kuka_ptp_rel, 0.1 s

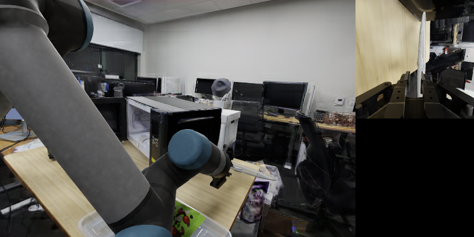R joints -235 -46 102 -189 -45 -126, 655 -409 91, 86 -1 -52, 52 -1 86, 16. Camera 150 -577 371, 77 59 -23, 62 -78 6

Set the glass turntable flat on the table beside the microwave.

GRIP(0.3)
